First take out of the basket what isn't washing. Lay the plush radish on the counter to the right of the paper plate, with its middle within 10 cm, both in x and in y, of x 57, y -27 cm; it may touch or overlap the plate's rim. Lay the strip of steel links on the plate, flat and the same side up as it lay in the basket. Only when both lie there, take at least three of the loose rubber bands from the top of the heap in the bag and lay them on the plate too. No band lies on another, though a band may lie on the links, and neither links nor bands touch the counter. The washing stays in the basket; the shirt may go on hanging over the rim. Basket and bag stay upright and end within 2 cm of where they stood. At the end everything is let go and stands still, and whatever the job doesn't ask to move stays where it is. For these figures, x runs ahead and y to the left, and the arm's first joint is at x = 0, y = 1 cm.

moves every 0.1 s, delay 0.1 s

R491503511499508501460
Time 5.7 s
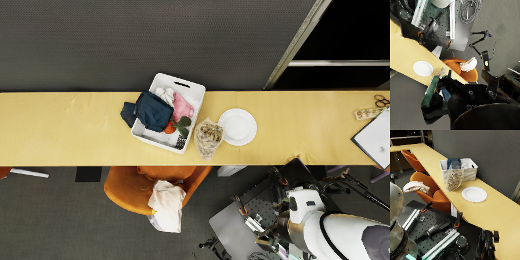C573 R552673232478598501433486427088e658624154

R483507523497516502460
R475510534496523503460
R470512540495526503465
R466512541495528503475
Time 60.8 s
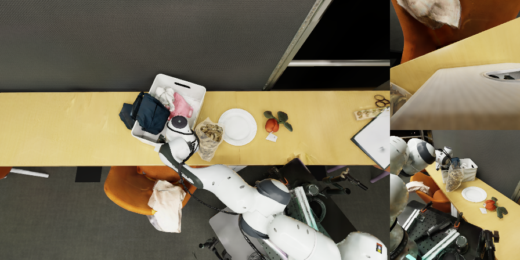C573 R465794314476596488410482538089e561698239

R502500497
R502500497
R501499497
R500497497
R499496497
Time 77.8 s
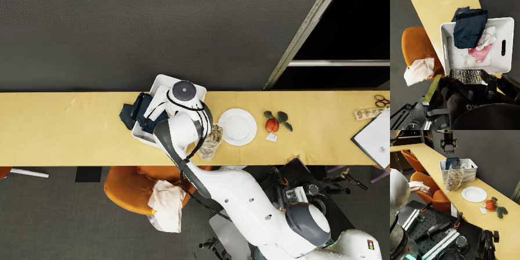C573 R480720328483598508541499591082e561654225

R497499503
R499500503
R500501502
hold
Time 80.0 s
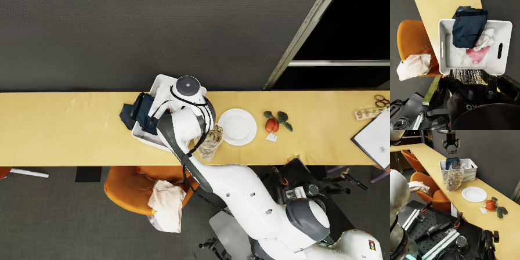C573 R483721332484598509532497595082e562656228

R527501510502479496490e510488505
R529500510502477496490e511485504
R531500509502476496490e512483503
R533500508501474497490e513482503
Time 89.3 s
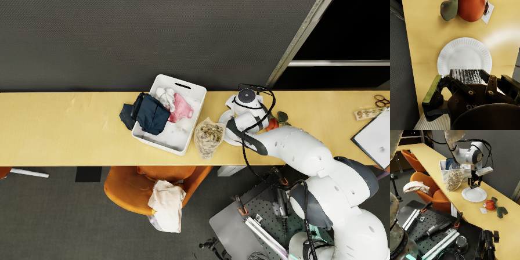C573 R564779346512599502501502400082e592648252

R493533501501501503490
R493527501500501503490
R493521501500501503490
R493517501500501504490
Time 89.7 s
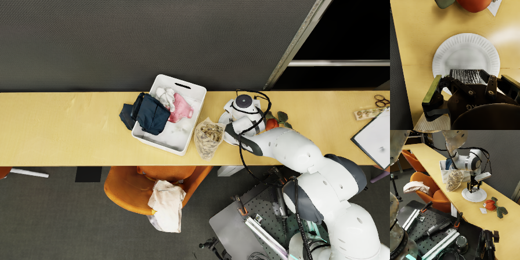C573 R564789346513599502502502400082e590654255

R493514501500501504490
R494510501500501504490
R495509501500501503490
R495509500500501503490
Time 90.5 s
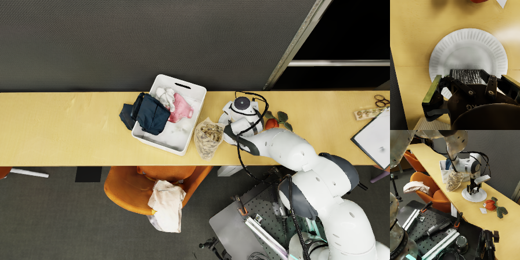C573 R563795346513599502502502400082e590658256

R495504499500501503490
R495502499500501503490
R495501499500501503490
R496501498500501503490
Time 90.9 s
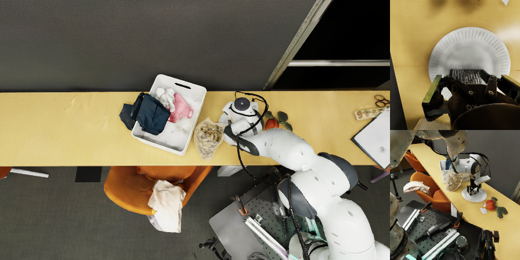C573 R563796346512599503502502400082e590659257

R497501498500501503490
R499501498
R500501498
R501500498
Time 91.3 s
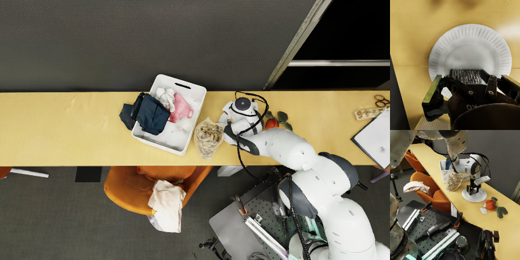C573 R562796347510599503500503400082e590659257

R501500497
R501500497
R501500497
R501500497
R501500497
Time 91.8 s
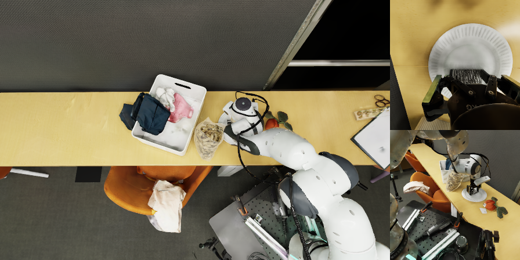C573 R562796347509600503500503400082e590659257

R501500497
R501500497
R501500497
R501499498
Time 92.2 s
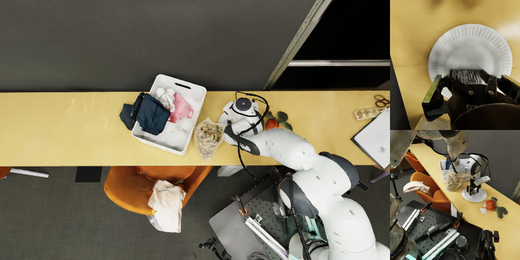C573 R562796347509600503501503400082e590659257

R500499498
hold
hold
hold
R500499499499500499514
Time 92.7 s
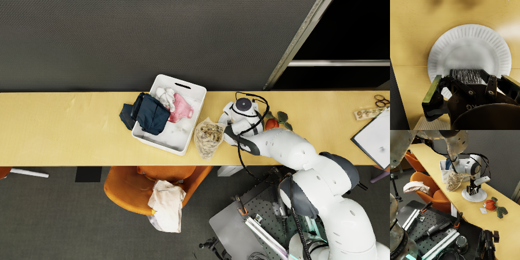C573 R562796346509600503501503400082e590659257

R500499500499500499507
R500499500499500499507
hold
R499498502
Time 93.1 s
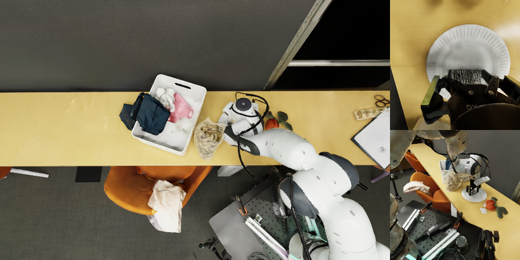C573 R562796345510600502501502400088e590659257

R499498503
R500499503
R500499503
R500500503
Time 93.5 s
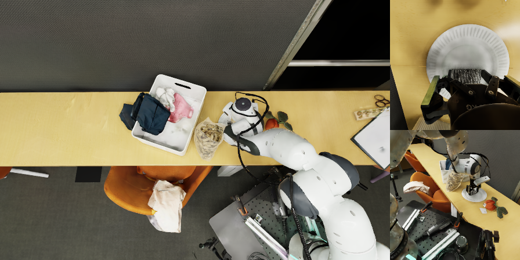C573 R562796345510600502501501400088e590658257

R501501502
R501501502
R500484501
R499466501
R499446501501502501500
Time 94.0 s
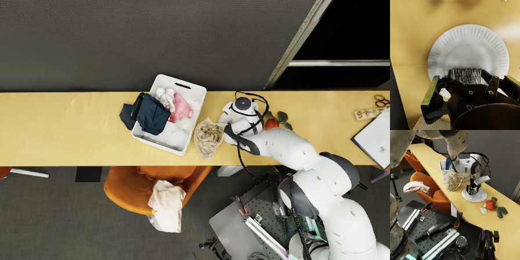C573 R562794346510600502501501400088e591657257

R500431499501504502500
R503424496500506504500
R507422493500508505500
R509423491499509505500
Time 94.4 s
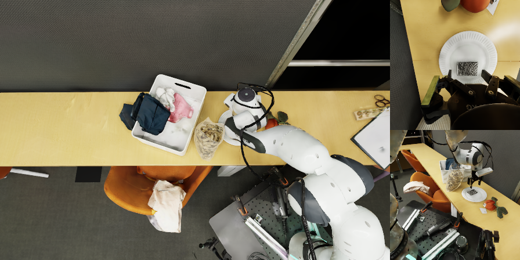C573 R560776349508600503499503400088e593648253

R510425491499510505500
R510427491499511506500
R509428492500511506500
R501430491500512507500
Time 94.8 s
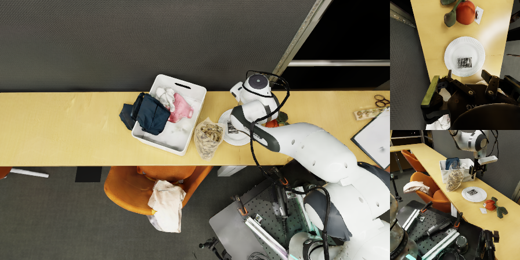C573 R562753349503600502491502400088e598637246

R494431489500513507500
R476441484500513508500
R461450480500514508500
R452468479500512507500
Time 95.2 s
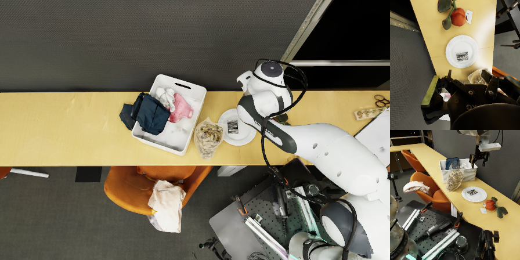C573 R559732348496600502480501402088e602629239

R449483479500510505500
R452493482500509504500
R454499484500509504500
R454500487500509504500
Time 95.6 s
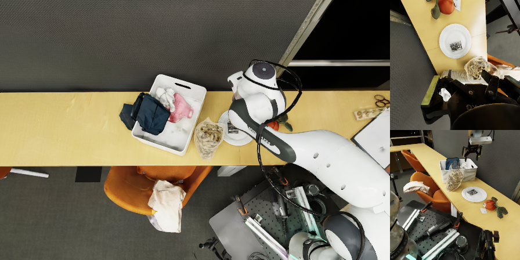C573 R544725341491600502472500404088e600626235

R454500490501508504500
R455509493501508504500
R456519495502508505500
R463524499502507504500
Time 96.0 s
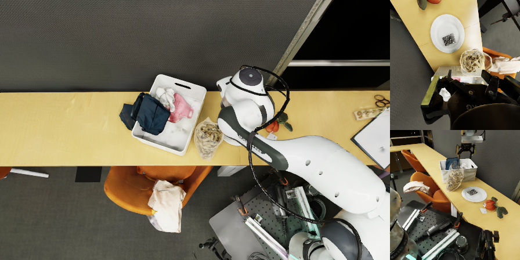C573 R532724335488599502467498406088e598626233

R476534503502506503500
R487537506502505502500
R493538508502504502500
R497529508501503502500
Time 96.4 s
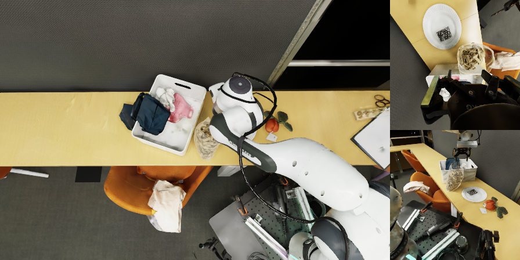C573 R524732333486599503463497407088e594629235

R497525506501503501500
R497521506502502502500
R497519506502502502500
R497518505502502502500
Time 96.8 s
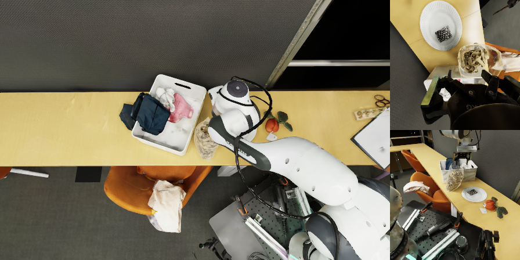C573 R524738334486599502462497407088e592631237

R498517504
R498516504
R498516504
R497516504
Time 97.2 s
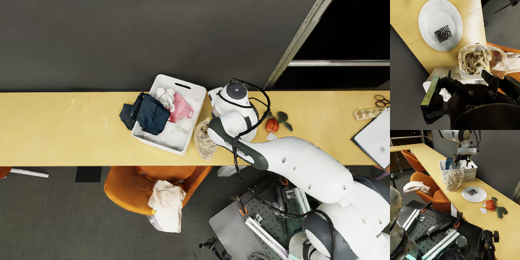C573 R524742334486599503462497408088e591633238

R497514504
R497511504
R498508504
R498506504
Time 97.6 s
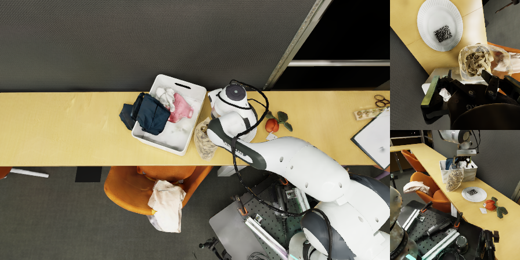C573 R524744334487599503462497408088e591634238

R498505504
R499505502
R500504501
R500502501
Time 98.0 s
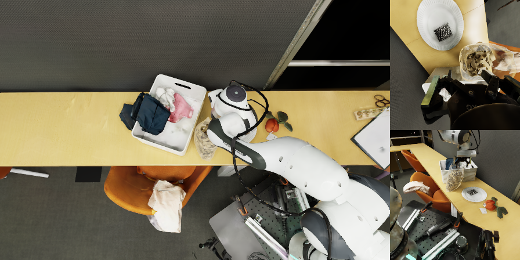C573 R523746335485599504461498408088e591634239

hold
hold
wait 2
R500508499501502500500
R500517498502504500500
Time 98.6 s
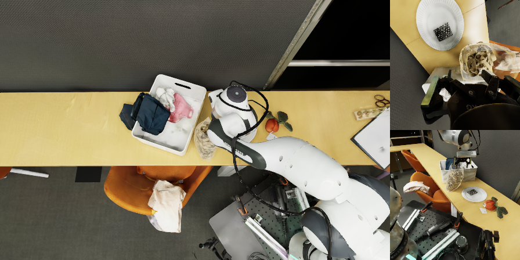C573 R523746335485599504461498408088e591634239

R500522498502505500500
R500524497503504499500
R499521498503503499500
R499517498503502498500
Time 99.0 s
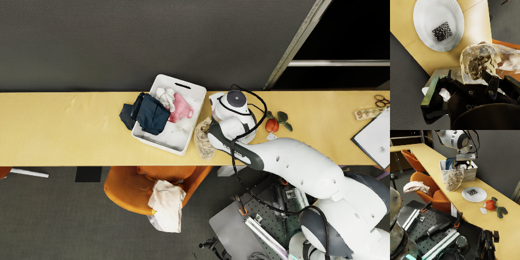C573 R523752335484598507458500409088e590635240

R501512500505504497500
R504509503507507495500
R508506505510510493500
R510504506512512491500
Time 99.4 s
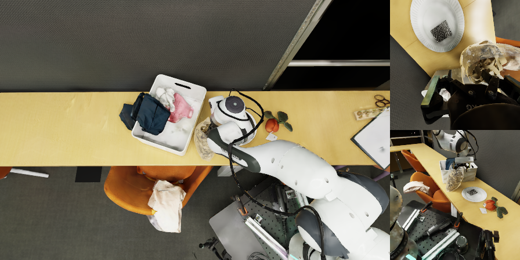C573 R523755335485598511454503411088e588636239

R511503505513511490500
R512502505514510488500
R512501506514506487500
R512501507515503487500
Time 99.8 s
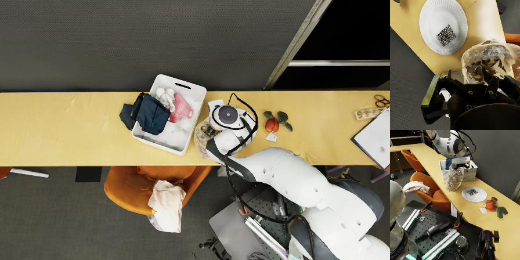C573 R525756337495597523445517418088e583636235

R511503507514498487500
R510503507513494487500
R508500507512488487500
R506496506511485487500
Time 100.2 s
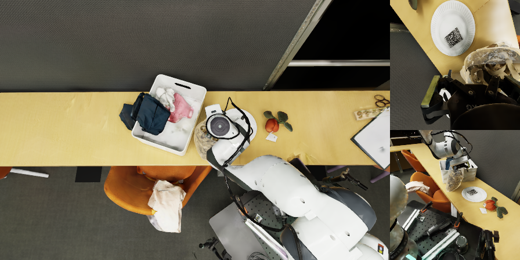C573 R527757338505594535450532420088e578637230

R506496505508488490500
R506498503505492493500
R506498503504493493500
R506498503503491492500
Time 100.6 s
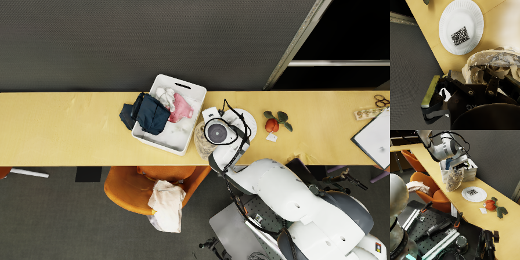C573 R527756339507591541460541418088e576637228

R506498503503489491500
R506498502503487491500
R506498503505489492500
R506497504506491492500
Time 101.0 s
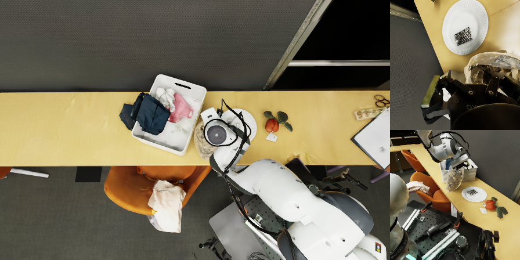C573 R528756339508590544469544416088e576637228

R507497504507493492500
R506497504508494493500
R504498504506496494500
R504499503505498496500
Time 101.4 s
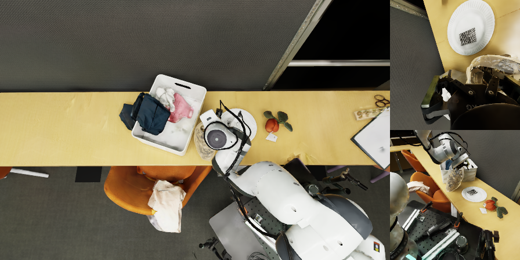C573 R528755340509587548477549416088e575637226

R504499503503499497500
R504499503503500497500
R504499503503500497500
R503499502502500498500
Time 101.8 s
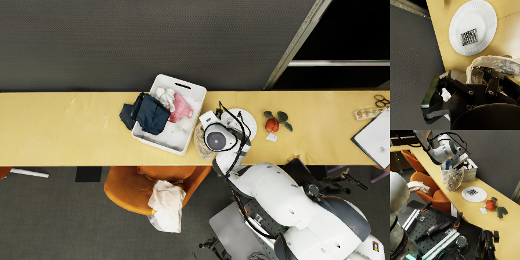C573 R529755340510586550479551417088e574637225

R502500501
hold
hold
hold
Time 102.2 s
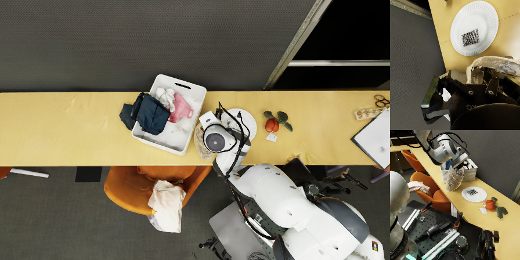C573 R529755341511585551479553417088e573638225

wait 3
R501498500
R501496500
R501494499
R501492499499500500500
R500490499498500500500
R500487498497500501500
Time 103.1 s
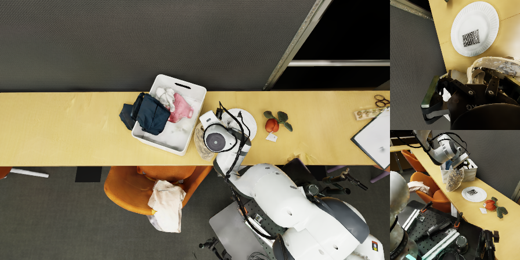C573 R530755341511585552479553418088e573638225

R499485498496500501500
R499483497495500501500
R498481496494499501500
R497480495493499501500
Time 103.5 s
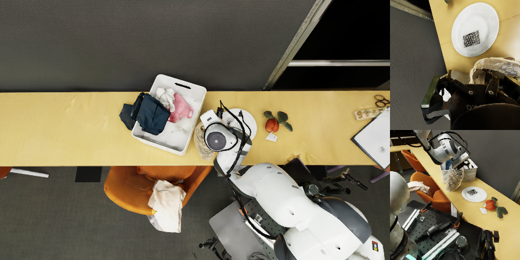C573 R530753342512585551479552418088e574637225

R496478495494499501500
R495476495495499501500
R494475495497499501500
R494474495498499501500
